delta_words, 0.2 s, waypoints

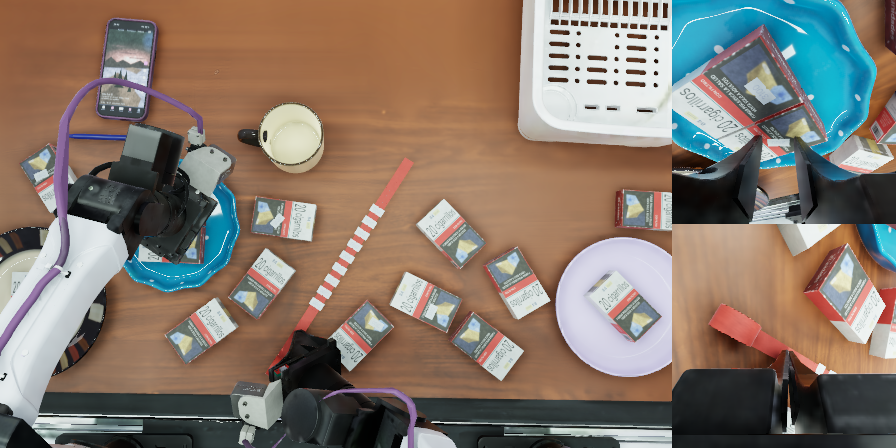R -76 825 -107, -64 67 38, -1 -50 86, 0. L -252 796 40, 3 100 5, 85 0 -53, 30. Camera 844, -2 100 8, 100 2 0

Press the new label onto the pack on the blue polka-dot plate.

R right 0 tipnear 1 tipright 1 open 1 L right 1 up 9 away 2 tipaway 1 close 1
